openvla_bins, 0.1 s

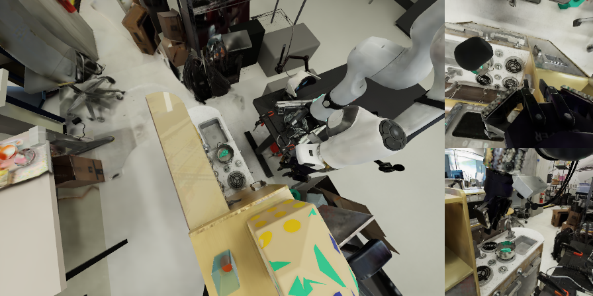R 273 107 561, -25 40 88, 60 78 -18, 25. Camera 986, -1 -27 -96

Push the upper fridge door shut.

137 134 119 128 130 126 78
